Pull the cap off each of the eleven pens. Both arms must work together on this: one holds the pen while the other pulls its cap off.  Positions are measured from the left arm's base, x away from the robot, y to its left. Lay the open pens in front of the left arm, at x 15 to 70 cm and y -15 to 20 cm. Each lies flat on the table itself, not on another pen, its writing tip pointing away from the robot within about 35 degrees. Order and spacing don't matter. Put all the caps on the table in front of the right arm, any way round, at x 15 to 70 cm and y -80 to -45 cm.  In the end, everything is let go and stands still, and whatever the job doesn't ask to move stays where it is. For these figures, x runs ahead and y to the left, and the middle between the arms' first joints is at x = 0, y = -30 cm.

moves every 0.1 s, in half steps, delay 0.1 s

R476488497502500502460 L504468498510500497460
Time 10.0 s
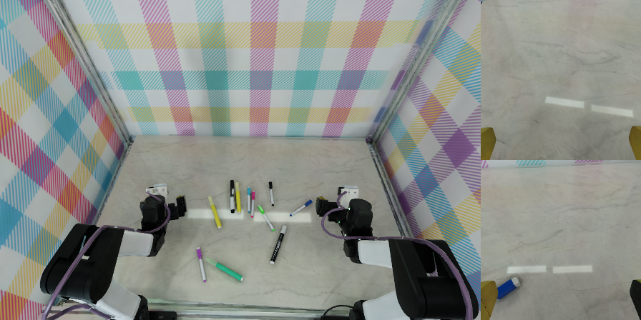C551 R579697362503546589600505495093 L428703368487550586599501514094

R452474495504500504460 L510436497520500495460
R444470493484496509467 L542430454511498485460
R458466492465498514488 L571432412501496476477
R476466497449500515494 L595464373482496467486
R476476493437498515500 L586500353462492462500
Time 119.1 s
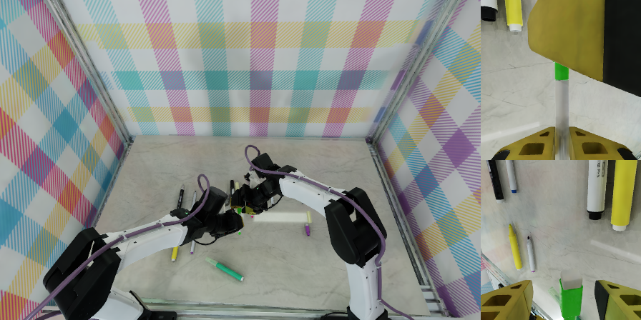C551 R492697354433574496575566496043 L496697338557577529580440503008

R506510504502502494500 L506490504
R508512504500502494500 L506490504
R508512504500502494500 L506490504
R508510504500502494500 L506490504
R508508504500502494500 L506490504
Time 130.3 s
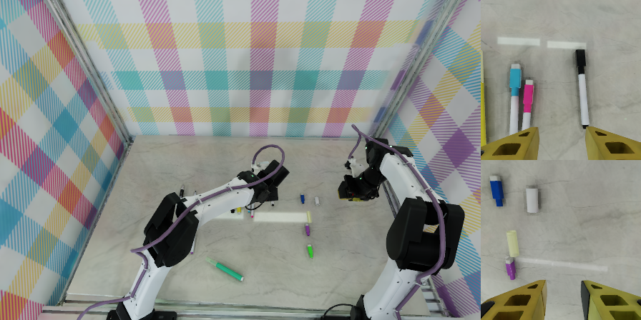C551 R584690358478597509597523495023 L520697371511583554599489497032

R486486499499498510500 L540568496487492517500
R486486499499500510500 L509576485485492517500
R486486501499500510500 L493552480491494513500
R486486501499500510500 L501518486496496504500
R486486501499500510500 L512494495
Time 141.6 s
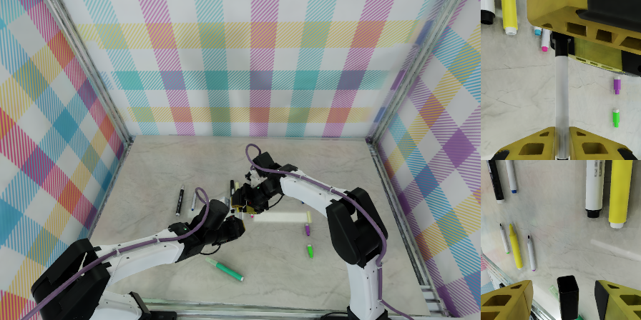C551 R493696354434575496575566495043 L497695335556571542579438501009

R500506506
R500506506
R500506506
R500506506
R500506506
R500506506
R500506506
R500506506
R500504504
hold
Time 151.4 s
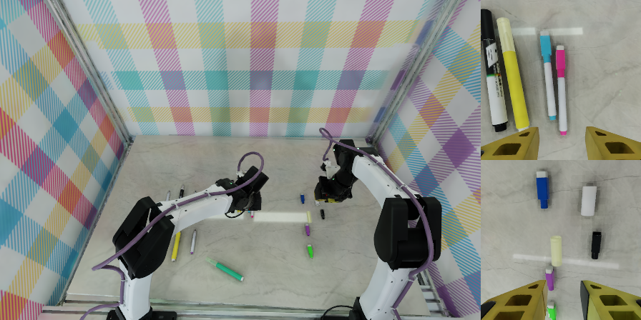C551 R565694359477597506597524493023 L504698361516587547599488488032

R488456493506498508500 L501572478479488519500
R488456493506498508500 L481546481487490517500
R488456493506498508500 L487514489493492510500
R487456491506498508500 L494492496498494504500
R488456493506498506500 L498488498
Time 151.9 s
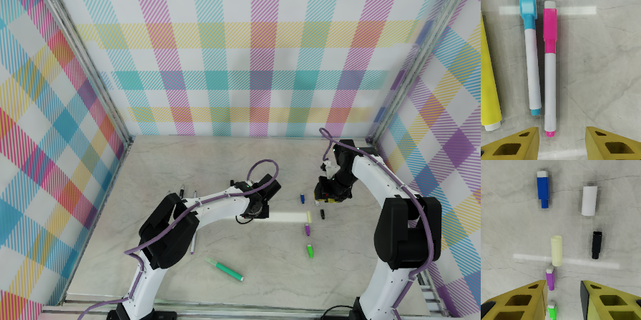C551 R565694359476597505597524493023 L509710357507593537600496492032

R487456491506498506500 L500488498
R488456493506498506500 L500488498
R490456493506498506500 L500488498
R490456493506498506500 L500488498
R490456493506498506500 L500488498
R490456493506498506500 L500488498
R490456493506498506500 L500488498
R492460494506498506500 L500490498
R494474494504498506500 L500494498
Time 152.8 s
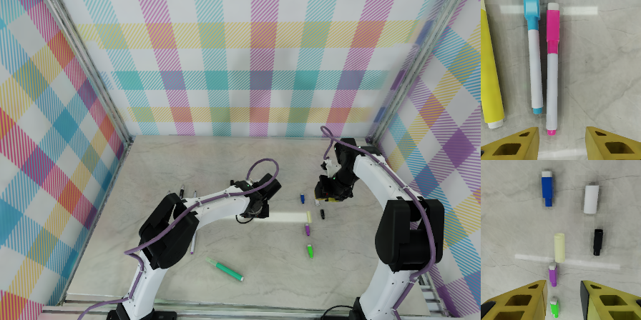C551 R565692359476597506597525494023 L509710357506593537600496494032

R496492494 L500498496
R496504494 L502498496
R496504496 L502498498
R498506496 L504498498
R498506496 L504498498
R498506498 L504498498
R498506498 L504498498
R498506498 L504498498
R498506498 L504498498
R498506498 L504498498
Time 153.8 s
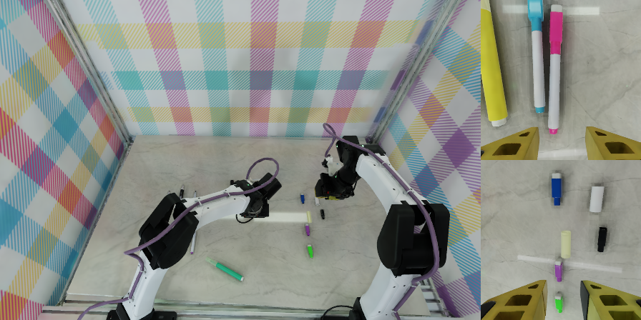C551 R564687358474596509596527495023 L508709358505593537600496495032

R498506498 L502500496
R498506498
R500506498 L500506498500502502500
R500506498 L498512498498504504500
R500506498 L496516498498504506500
R500506498 L494522498496506506500
R500506498 L494524498496508508500
R502506498 L494522498496508508500
R502506498 L494522496496508508500
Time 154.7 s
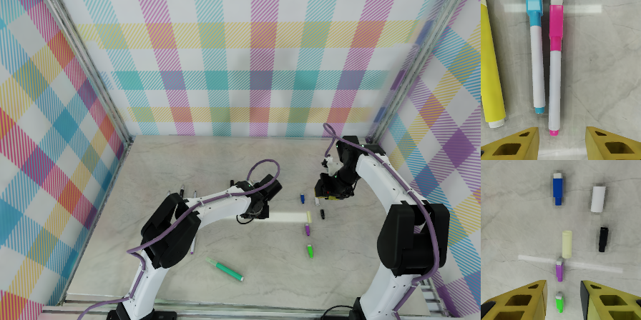C551 R564687358473596509596527495023 L508711357504593536600498494032

R500506498 L494522498496506506500
R500506498 L494520498496506506500
R500506498 L494522498496504506500
R500506498 L494524498496504506500
R500506498 L494522498496504506500
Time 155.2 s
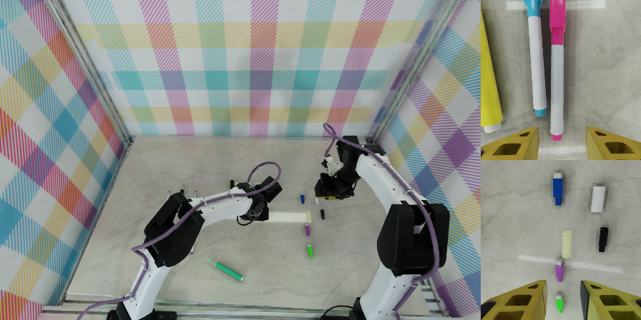C551 R564687358473596509596527495023 L508714357502594535600501493032

R500504498 L494522498496504506500
R500506498 L494520498496504504500
R500506498 L494520498496504504500
R500504498 L494522498496504506500
R502504498 L494526498496504506500
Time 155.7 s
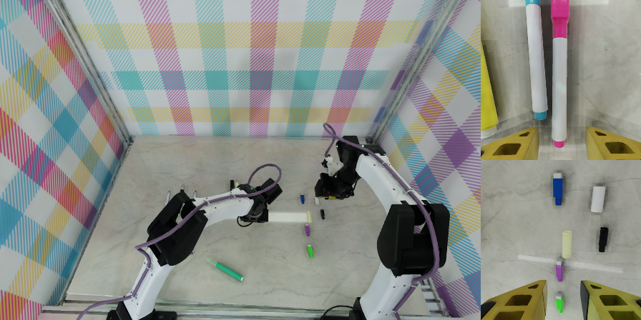C551 R564687358473596509596527495023 L507717356500594533600502493032

R502504498 L494526496496504506500
R500506498 L490532495494504506500
R500504498 L500500500500500500500
R500504498
R500506498
R500506498
R500504498498500500521 L500502500500500500469
R500504498498500500521 L500504500500500500469
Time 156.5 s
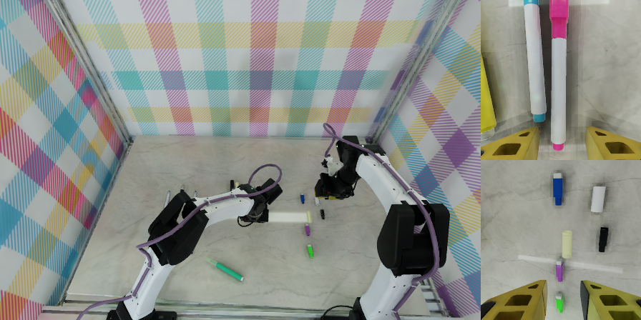C551 R564687358473596509596527495023 L507717356500594533600503493032

R500506498498500500511 L500504500500500500487
R500504498 L498504500500500500493
R468498498500500508500 L502484502502500498493
R434490498501500516500 L506462506506500494493
R384478496503498528500 L510418505511500477493
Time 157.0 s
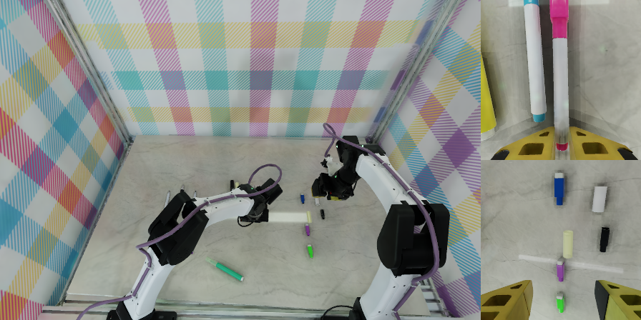C551 R562687358472596508596528496043 L507717356500594533600503493009

R346468496506498538500 L514374505514498461493
R327458495508500544500 L499350476513498437493
R326450501511502548500 L489344450508496417493
R326448507507504552500 L476372423503498408493
R324450511505506552500 L474396417499500404493
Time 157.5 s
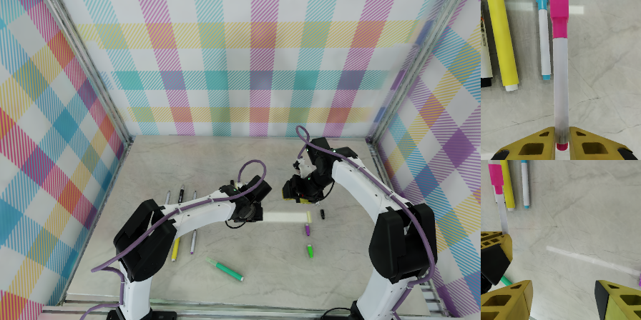C551 R533683354453588505588547502043 L504701349520591536598481494009

R340472512498506546500 L482424419497502408493
R353494516492506540500 L492434424497506414493
R391528520485508527500 L512462455497506434493
R417556524481508513500 L521486481493506452493
R451544527488508507500 L528488503498504466493
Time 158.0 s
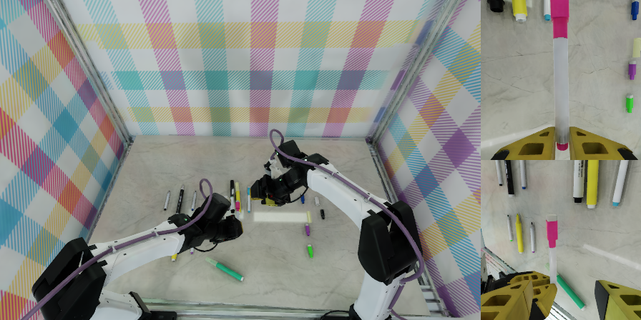C551 R508680352435576502576565501043 L494695333551580532585447499009

R467518528498508506500 L522486505501504474493
R477492527506506508500 L516488503501504480493
R479488525506504508500 L512488503503504484493
R481490523506502508500 L508492504503504486493
R481490523506502508500 L506494504501504488493
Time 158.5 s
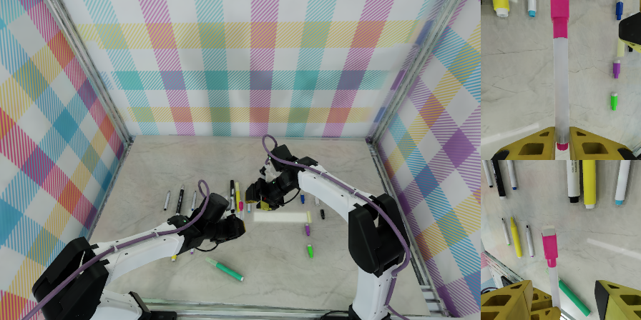C551 R504687353435576498576564493043 L497694333559575530579439500009

R481490523506502508500 L504494502501504488493
R481490523506502508500 L504494502501502490493
R481490523506502506500 L506492502503504490493
R481490523508502506500 L506492502503504490493
R483490523508502506500 L506492502503504490493
R483492521506502506500 L506492502503504490493
R483492521506502506500 L506492502503504490493
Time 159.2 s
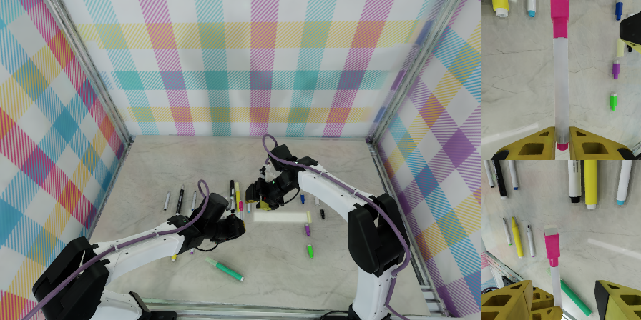C551 R504686353435576498576565493043 L497694333559575530579438500009

R483492521506502506500 L504492502503502490493
R483492521506502506500 L504492502504502492493
R483492521506502506500 L504490502504502494493
R485494519506502506500 L504488504504502494493
R487498515504500504500 L502490504
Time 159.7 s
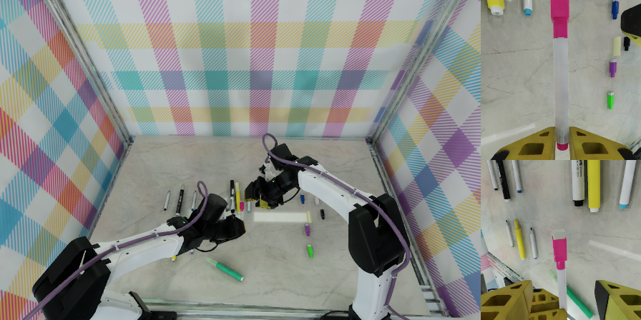C551 R503685354434575500575566494043 L498694332561573530577436499009

R492504506 L500492502
R494504504 L500492502
R496506502 L500494500
R496506502 L500492502
R496506502 L500492502
R496506502 L500492502
R496506502 L500492502
R486526501498498498500 L500496500502500500493
R476544503496498498500 L500500500
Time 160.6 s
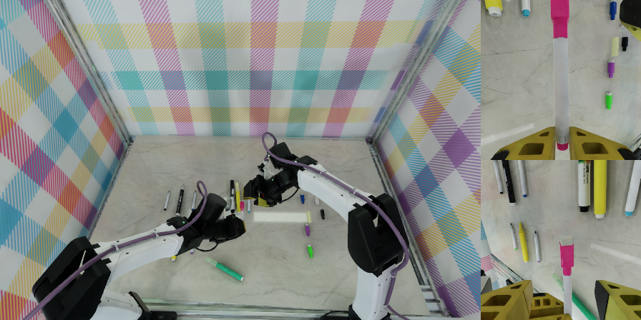C551 R503685355433575501574567495043 L498694333562573530576435499009

R466558502496496496500
R464562504
R468548506
R474536509
R486524509
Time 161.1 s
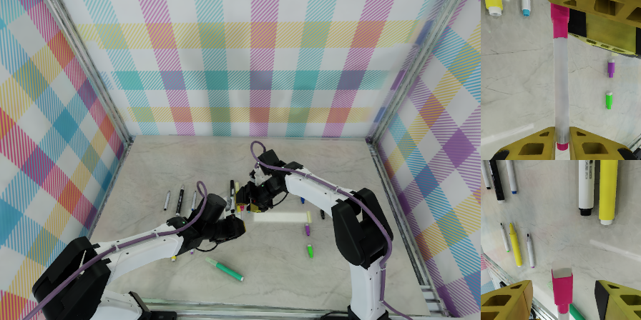C551 R496694355434575496575566495043 L498694333562573530576435499009

R496518508
R504516506
R506516504
R508516502
R508516502498502494500
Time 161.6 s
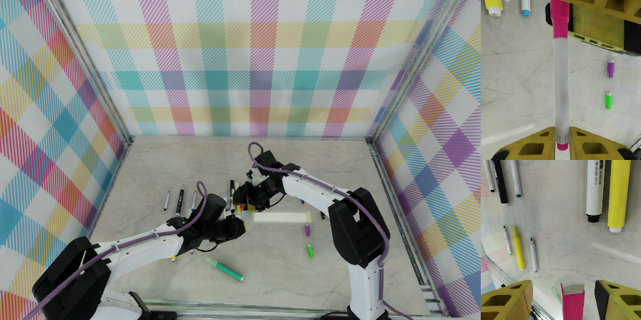C551 R494695356433574498574567496043 L498694333562572530576435499009

R508518502498502494500
R508518502498502494500
R508514502
R508512502
R508512502
R508512502
R508512502
R508512502
R508512502
R508510502
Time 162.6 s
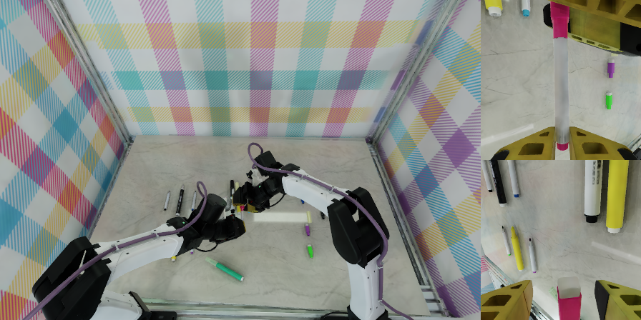C551 R494696356433574497574567495043 L498694333562572530576435499009

R506508502
R506504500
R504504500
R504502500
R504502500
R504502500
R504502500
R504502500
R504502500
R504502498500500498460
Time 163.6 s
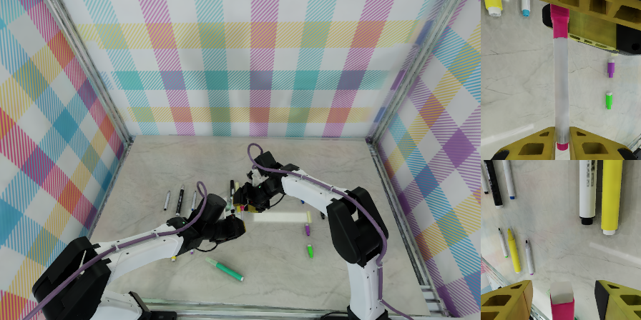C551 R494697356434575498575566495043 L498694333562572530576435498009

R502500498500500500460
R502500498500500500478
R502500498500500500490
R502500498500500500490
R502500498500500500490
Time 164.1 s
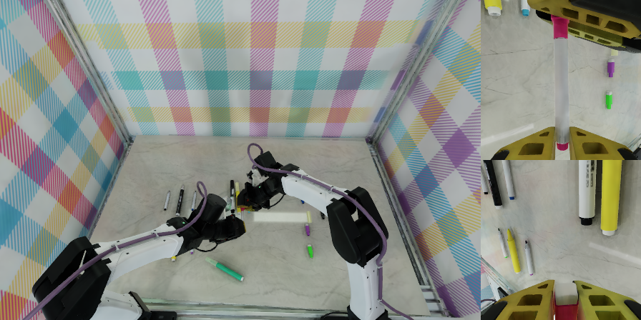C551 R494697356434575498575565495012 L498694332562572530576435498009

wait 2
R503498510504502500490 L499506490494504500493
R505494524510504499490 L501512478490506503493
R508488542518508501490 L500522462484510503493
R509480560524510501490 L497530446478514505493
R512472579532514502490 L494538430470518508493
R517462599540518504490 L493546412464522508493
R520454621548522503490 L490554396456524510493
R525442635554524505490 L490560380451528513493
R564456571536514492490 L438542417465518522493
R600474507515504477490 L391522454484508529493
R636486457500500464490 L350512474494504536493
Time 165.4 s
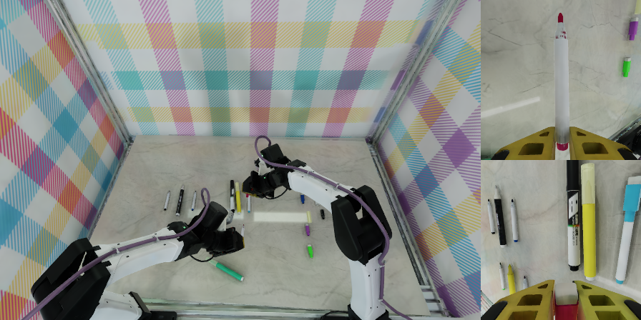C551 R499694370437575517576565498012 L496700321561578513579438499009

R662488425492496456490 L333510485500502542493
R667492409487494453490 L327520483500504546493
R667502401483490451490 L324530475499506550493
R669512395479490449490 L322530473497506552493
R671516393477490447490 L328524473499508550493
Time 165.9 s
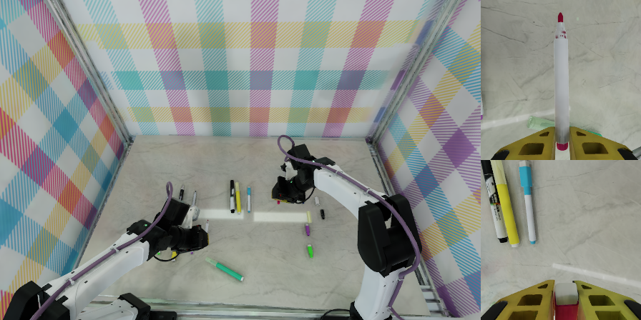C551 R529695361459590514590543493012 L464697324543587524590456499009

R670514391477488447490 L330520473499508548493
R670512391477488447490 L334520471497510548493
R651530400477488451490 L338522471496510546493
R631546409477488453490 L344522472496512544493
R585564433484488467490 L370542473496514540493
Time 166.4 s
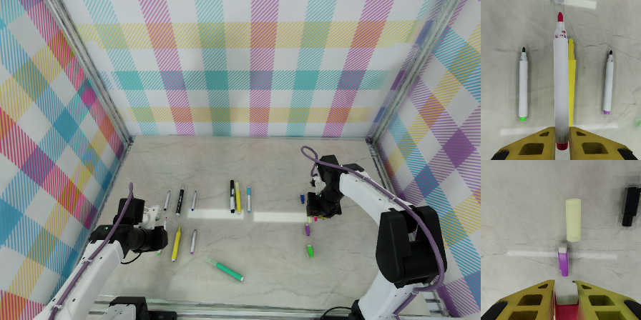C551 R559701346486599501599514490012 L430698327515593534599483502009

R548570457491490476490 L397560475496514536493
R523558483499492488490 L445578481495516522493
R514550499502494492490 L472578495497512512493
R510540499502494494490 L490564507498508506493
R508534496500496496490 L494550508
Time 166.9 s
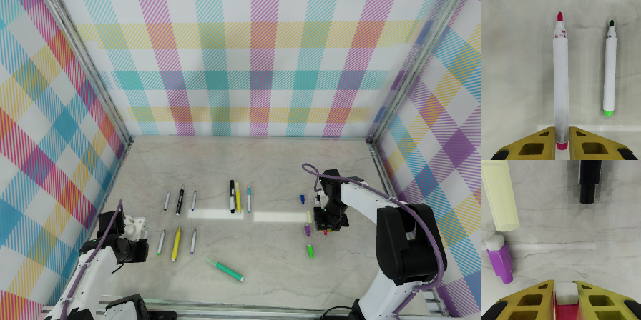C551 R566712339496600495600503493012 L414710322500595532600501498009

R508528492 L496534508
R507524490 L498528506
R507524488 L500528500
R507524486496496496490 L502528496494500496493
R507520486496496496490 L504530494494500496493
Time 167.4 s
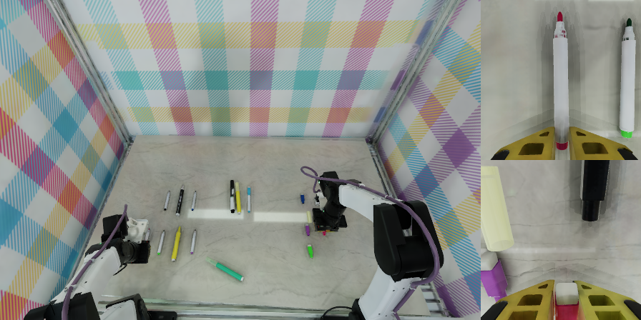C551 R567715341497600496600503493012 L413715324499594535600503496009

R507516484496496496490 L504530492494500496493
R507512484496496496490 L503524490492500496493
R507512484496496496490 L503518490492500496493
R507510484496496496490 L504514492492500496493
R507510484496496496490 L503514490492500496493
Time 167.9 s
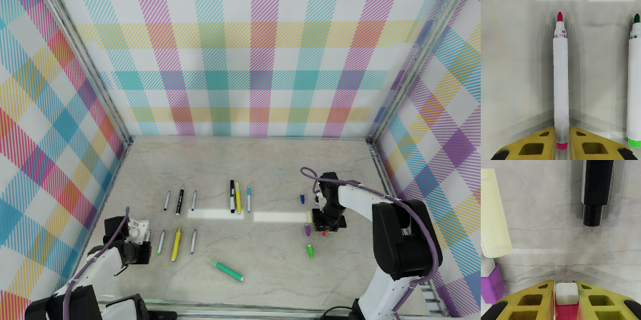C551 R566716341497600497600503493011 L413717325498593536600503496009

R507510482496496496490 L503514488492498494493
R507510482496496496490 L503514488492498494493
R507510482496496496490 L503514486490498495493
R507510484496496496490 L503514486490498495493
R507508484496496496490 L503514486490498495493
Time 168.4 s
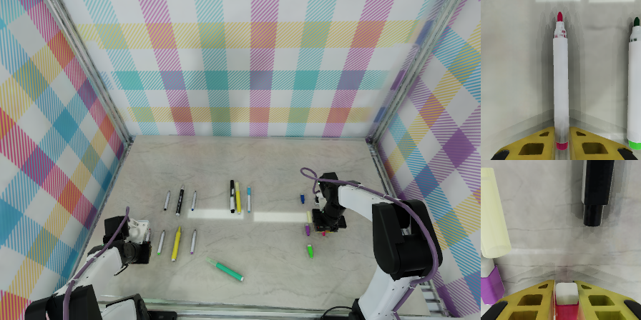C551 R566717341497600497600503494011 L413717325498593536600504496009

R507508484496496496490 L503514486490498495493
R507508482496496496490 L505514486490498495493
R507508482496496496490 L505512488492500496493
R507508482496498496490 L505508490494500496493
R507508484496498496490 L505508490494500496493
R507508484496498496490 L505508490494500496493
R507508484496496496490 L505508490494500496493
R507508484496496496490 L505510490494500496493
R507508484496498496490 L505508490494500496493
R507508484496498496490 L505508490494500496493
R507508484496498496490 L505508490494500496493
R507508484496498496490 L505508490494500496493
R507508484496498496490 L505508490494500496493
